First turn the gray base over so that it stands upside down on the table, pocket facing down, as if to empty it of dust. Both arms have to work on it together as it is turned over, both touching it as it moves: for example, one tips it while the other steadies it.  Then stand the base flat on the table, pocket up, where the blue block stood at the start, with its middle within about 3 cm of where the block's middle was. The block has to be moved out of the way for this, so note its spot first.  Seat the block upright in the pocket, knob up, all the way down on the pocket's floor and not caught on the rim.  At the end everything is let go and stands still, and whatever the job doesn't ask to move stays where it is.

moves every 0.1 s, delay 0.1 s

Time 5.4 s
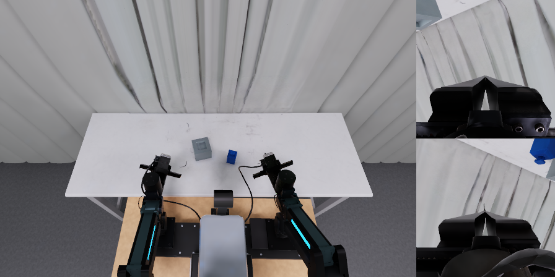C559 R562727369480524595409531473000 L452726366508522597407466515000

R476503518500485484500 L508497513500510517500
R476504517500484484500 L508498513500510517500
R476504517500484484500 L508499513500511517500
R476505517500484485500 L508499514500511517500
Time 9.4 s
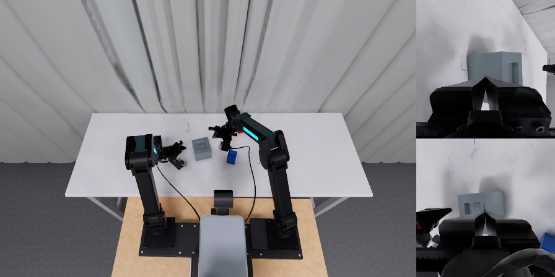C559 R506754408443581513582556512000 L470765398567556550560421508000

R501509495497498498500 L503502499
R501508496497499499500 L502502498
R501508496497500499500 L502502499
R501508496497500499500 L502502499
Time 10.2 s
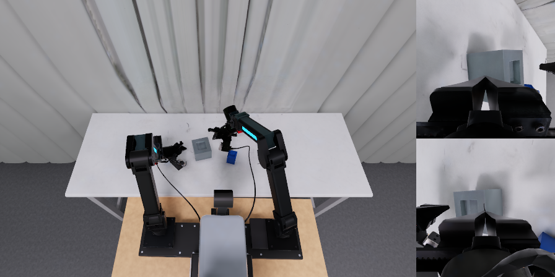C559 R506757407444583510583554514000 L471766398569555548560420507000

hold
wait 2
R500507499 L502504498
R499514498 L505508497
R499525498 L509514496499500501500
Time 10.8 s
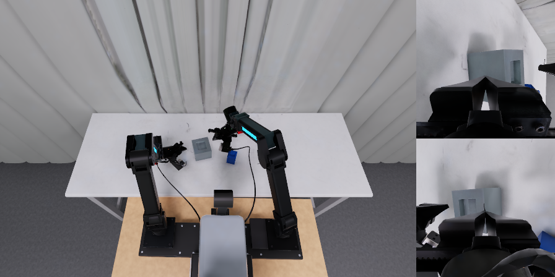C559 R506758406445583509583554513000 L471767397569555548559420507000

R499532497 L512517495
R498534497 L514515498
R495531498 L515510501500498502500
R491520499 L513505503
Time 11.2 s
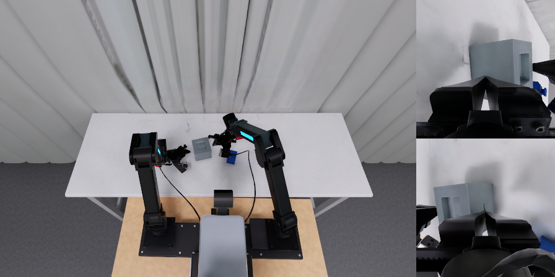C559 R506770404445583509583554513000 L476772396569556546560420507000

R489511499 L509503503
R487502498500500502500 L507501501499499500500
R486499497499499504500 L508499500500500499500
R485496495499497506500 L508497499500502498500
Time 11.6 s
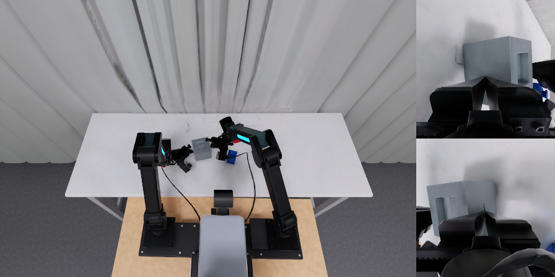C559 R502773403444583509583554514000 L479773397568556547560421507000

R480494492499496508500 L511495498501504497500
R472493493500496514500 L503495499501505497500
R464493494502497520500 L494495501501506497500
R459492494502496523500 L487495502501507497500
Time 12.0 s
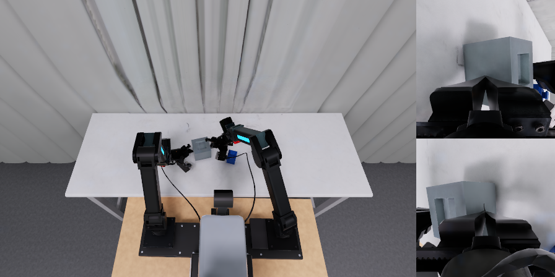C559 R501774404441580511581557513000 L478773397568556546560421507000

R461491494502496521500 L488495501501507496500
R466491494502496518500 L493495499501507496500
R471490495501496516500 L497495498501507496500
R475491494501495513500 L501495498501506496500
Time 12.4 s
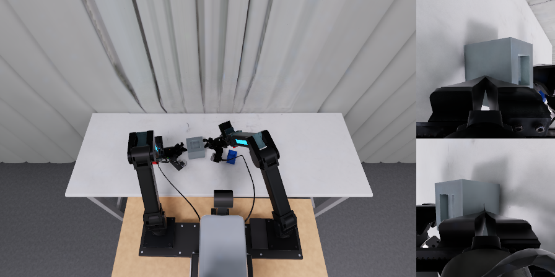C559 R493774404429569515570570514000 L470773400569556545561421505000

R476491493501495511500 L502495497500506496500
R477491492501496511500 L503495498500505496500
R476492492500495511500 L502495498500505496500
R476492492500495511500 L502495498501505495500
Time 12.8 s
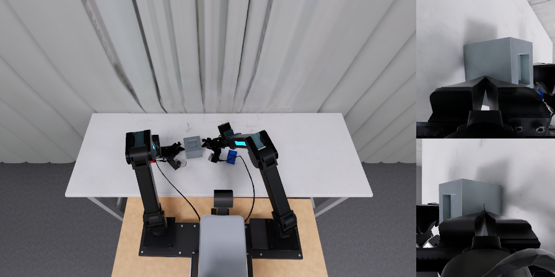C559 R490774405424563517565574515000 L467773400570557543561421504000

R476492492501495511500 L502495498501505495500
R478492491501495510500 L504495497501504495500
R481492491500495508500 L507495497500504496500
R483492490500494506500 L510495496500504496500
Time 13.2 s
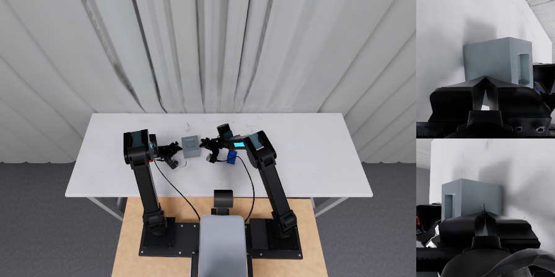C559 R487774406421558519561578515000 L464773401571556543561421503000

R484492489500494506500 L510495496500504496500
R484492489500494506500 L511495496501504496500
R484492489500494506500 L511495496501503496500
R484492489499494505500 L510495496500503496500
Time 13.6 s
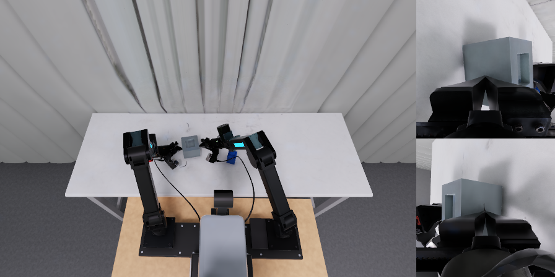C559 R487774406421558519561578515000 L464773401571556542561421503000

R484492489499494505500 L510495496500503495500
R484492489499494505500 L510495496500503496500
R484492489500494505500 L510495496500503496500
R483485489499494508500 L512489496499503493500
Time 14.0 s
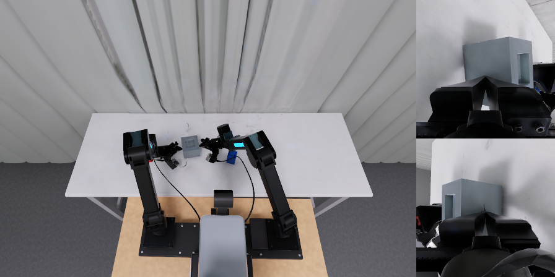C559 R487774406421558519561578515000 L464773401571556543561421502000

R480478488499494510500 L514482496499503490500
R480469488494496511500 L514474495495500488500
R481462489491498511500 L515467496492498487500
R481457489487501512500 L515465495488496486500
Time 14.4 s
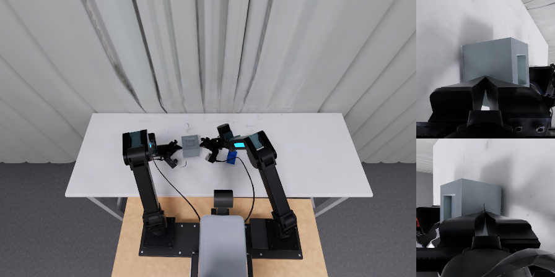C559 R487772406420557519559580508000 L464769401571555543558419508000

R481457488484502512500 L515467494485495485500
R481461488483503512500 L515472494483494484500
R481466488483503512500 L515476494483493484500
R481472489489499511500 L516483494489497487500
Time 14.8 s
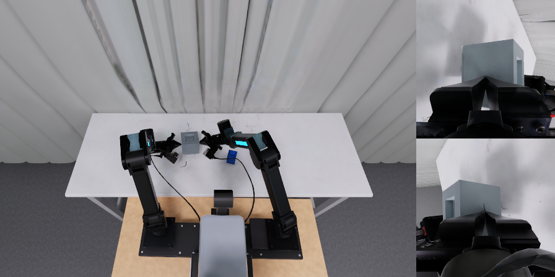C559 R487764405420557519555582484000 L463761401571555543547416528000

R480476490496495510500 L516488494495501490500
R480479490500493509500 L516492494498504492500
R480478490502492509500 L516492494499505493500
R480478490502492509500 L516492493499505493500
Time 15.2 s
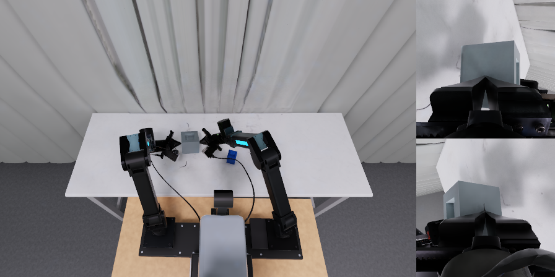C559 R487763405421558519553581475000 L463759402571555544542417536000

R480479490502492509500 L516491494500505493500
R480478490502491509500 L516491494500505493500
R480478490503491509500 L516491494500505493500
R480478490489500511500 L516491494488497486500
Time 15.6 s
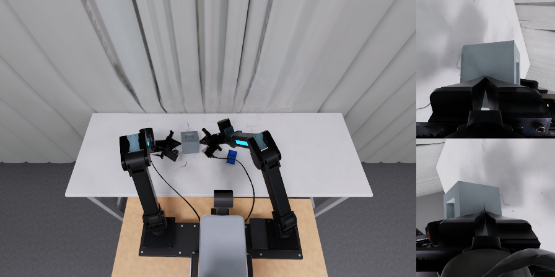C559 R487763405421558518553581474000 L463759401571555544542417536000

R480478490476508514500 L516491494476489480500
R480478490462518518500 L516491494463480473500
R479477491455523520500 L516491494456475469500
R479477491451526520500 L516491494452472467500
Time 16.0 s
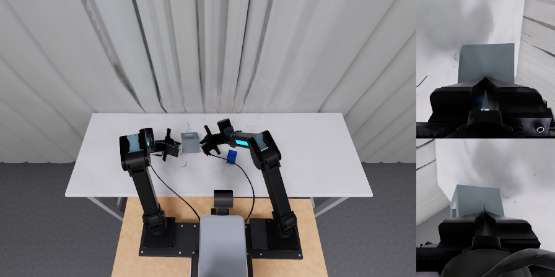C559 R488764405421558518536569437000 L463759401571555544515427567000

R479477492451526520500 L516491494451472467500
R479477492450526520500 L517491495451472467500
R479477492450526521500 L517490495451472467500
R479477492450527521500 L517491495451471467500
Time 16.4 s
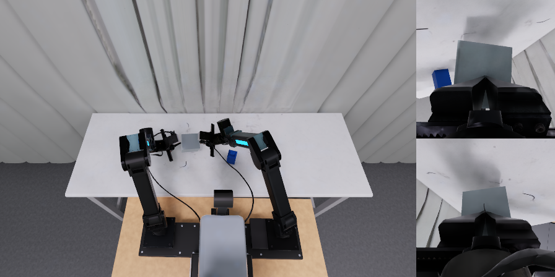C559 R488763405421558518491518402000 L463760401572555544462478590000

R479478492450526520500 L516491495451471467500
R480478492451526520500 L516491495452472468500
R480479492450526520500 L516491496452472468500
R481480491450526520500 L515491497453472469500
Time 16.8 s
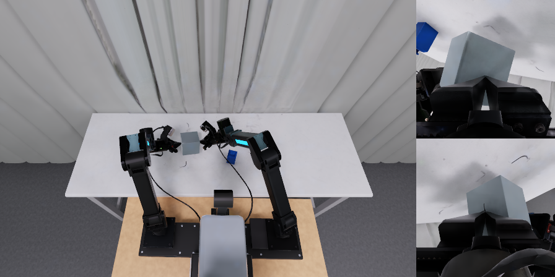C559 R487763405420558518451455425000 L464760400572554543432545558000

R481481492450526520500 L514491498453471469500
R482482492450527519500 L514491499453471469500
R482482492450527519500 L513491499453471469500
R482483492456523518500 L513491499459475472500
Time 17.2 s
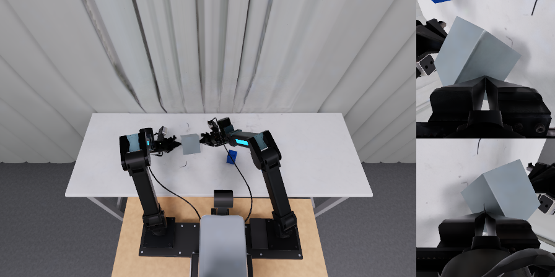C559 R487762405420557518441420494000 L464760400572554542444582490000

R481482493462519517500 L514490499464479475500
R481486493472513514500 L514495499473485480500
R481491493480507513500 L514501498480490483500
R481498494485505512500 L514509497484493485500
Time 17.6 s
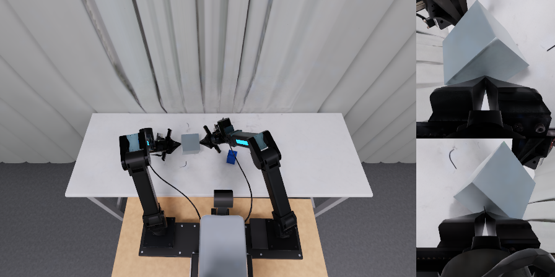C559 R487763404420558517456425550000 L464761400572554543475578443000

R481502494486504512500 L515513497485494486500
R481504494488503510500 L515515496486494489500
R480504494489502507500 L516515496486495491500
R480502494492500503500 L515514497489498497500
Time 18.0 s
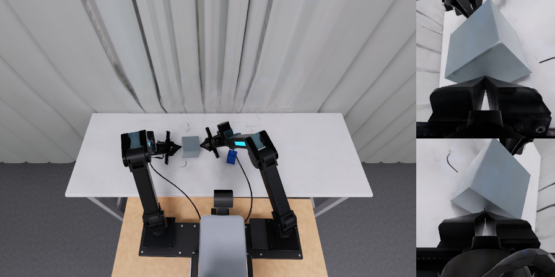C559 R487771404421559516468437571000 L464768400572555542493567426000

R481500494496498500500 L513514497491500501500
R486499496499498500500 L510509498495501502500
R491500497500498500500 L509504498498501501500
R494501498501498500500 L508502498
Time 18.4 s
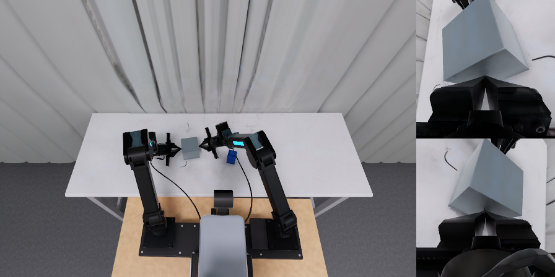C559 R487774405423562516469443576000 L463773401568561540495559419000

R497500499501499500500 L505501498500502501500
R500500500 L503500498
R502500500 L500500498
R505499501502500500500 L497499499501501501500
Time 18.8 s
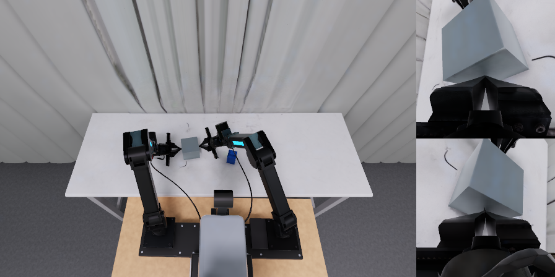C559 R487774405423562516469443576000 L463773400568562540495558419000

R507499502 L495499500
R508498506503501499500 L493500501
R507497508503502499500 L493500502502499503500
R506497508503502499500 L494501503502499503500
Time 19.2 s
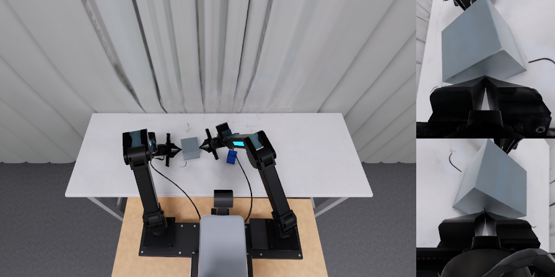C559 R487774403423562514469444577000 L463773399570561538495557418000

R506498508503502499500 L494501503502499503500
R506498508503502499500 L494501503501499503500
R506498508503502498500 L495501503501499503500
R506498508503502498500 L495502503501499503500
R506499507503502498500 L495502503502499504500
R504500504 L496501503502499503500
R502500502 L497500502
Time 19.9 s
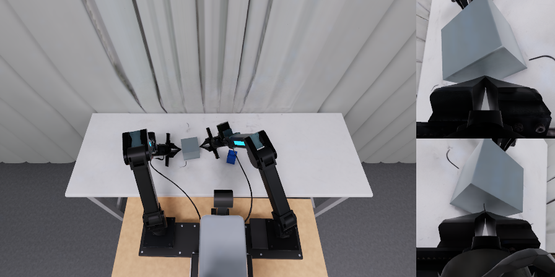C559 R488774405423562516469443576000 L462773400568561539494558419000

hold
hold
hold
hold
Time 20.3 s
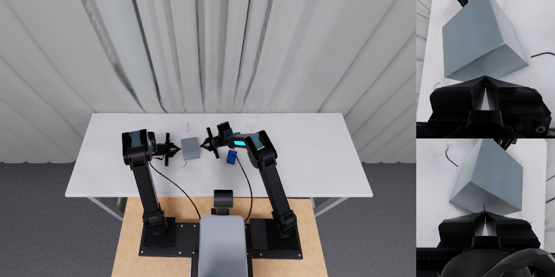C559 R488774405424563517469442575000 L462773400568562540494559419000

R499500497 L502501496499500500500
R499501494 L503501493
R497501494 L504501494498499500500
R494500496 L505500498
R490498496499499501500 L509498500499500499500
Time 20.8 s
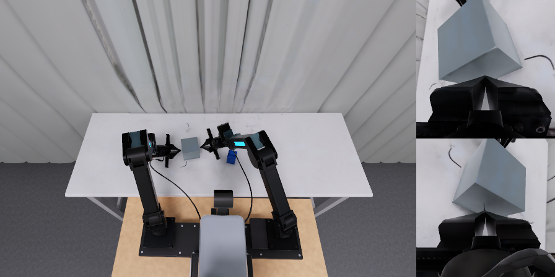C559 R489774404424563517469442575000 L462773398567563540494557418000

R488496495499498502500 L511497500500501498500
R488495494499497503500 L511495499500502496500
R485494490499495505500 L513494498500503494500
R483494486499495504500 L511494494500503495500
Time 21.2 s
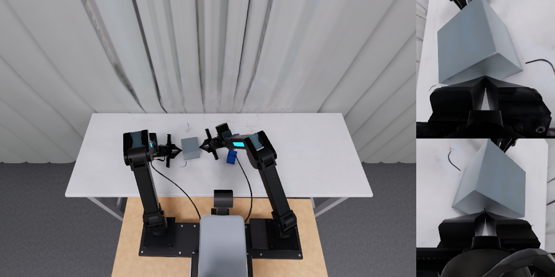C559 R487774403424563517469442575000 L464773398567563540495557418000

R481493482499496504500 L508494489500504495500
R479493477499496504500 L505494486501504494500
R478493477499496505500 L504493486501504494500
R480493480499496505500 L506493487501504494500
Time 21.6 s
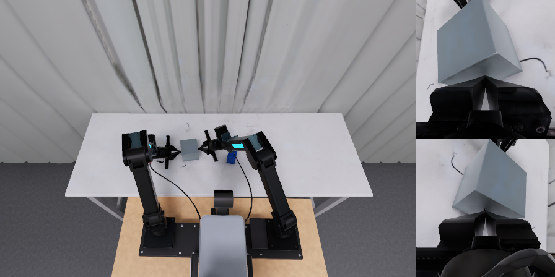C559 R486774400425563518469442575000 L462773395567563539494557418000

R481493483499496505500 L508492488501505494500
R483492485499496505500 L509492491501504494500
R483492485500496505500 L509492491500504493500
R483492485500496504500 L509492491500504493500
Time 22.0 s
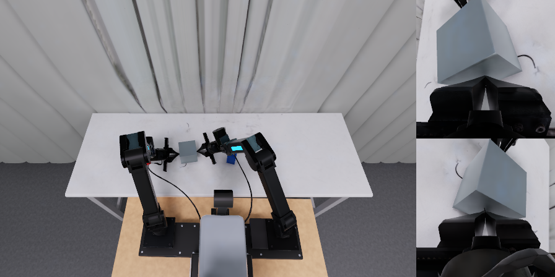C559 R484774397424563518470442576000 L460773392566564539493557418000

R482492484500495504500 L508492490501504493500
R484492486500495505500 L509492491501504493500
R485492489500496505500 L511492494501504493500
R486492491499496505500 L512492496501504493500
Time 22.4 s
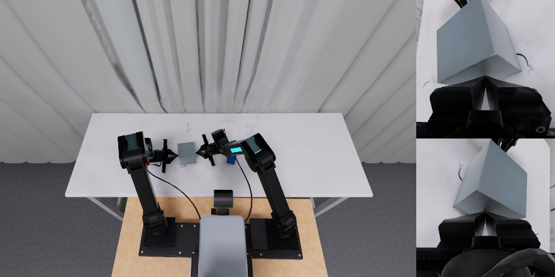C559 R483774395424563519470442576000 L459773390567563539493557418000

R487492491499495504500 L512492496500503493500
R487492491499495504500 L512492497500503493500
R486492491499495504500 L512492497500503493500
R487492491499495504500 L512492497501503493500
